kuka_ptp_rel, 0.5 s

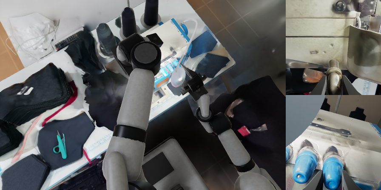R joints 37 28 19 -140 10 9 -5, 452 -299 181, 100 0 -1, 0 -97 26, 18. L joints -77 -27 -55 -29 -21 46 -84, 530 -139 241, 0 1 -100, -100 0 0, 15. Camera 320 -45 842, 18 -12 -98, -56 -83 0

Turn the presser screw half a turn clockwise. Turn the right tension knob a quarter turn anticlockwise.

R: PTP_REL {A1 -0.61, A2 16.16, A3 -2.81, A4 0.89, A5 -34.70, A6 1.23, A7 7.25}
R: GRIP(11.7)
L: PTP_REL {A1 2.33, A2 10.71, A3 2.55, A4 -7.25, A5 -6.67, A6 -54.84, A7 -2.84}
L: GRIP(8.9)
